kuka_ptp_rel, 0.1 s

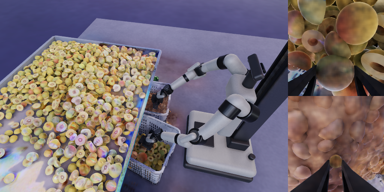R joints -37 28 -62 -65 -23 29 -43, 508 -220 178, 22 -9 -97, 98 0 22, 18. L joints -32 21 -56 -55 -40 14 -41, 517 186 140, 27 4 -96, -94 24 -25, 57. Camera 381 799 1399, 15 -66 -74, -97 -22 1

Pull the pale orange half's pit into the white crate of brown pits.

R: PTP_REL {A1 -0.07, A2 -0.20, A3 -0.02, A4 0.20, A5 -0.08, A6 0.17, A7 -0.23}
R: GRIP(14.0)
L: PTP_REL {A1 -0.03, A2 -0.12, A3 0.02, A4 0.01, A5 -0.05, A6 0.06, A7 -0.10}
L: GRIP(54.7)
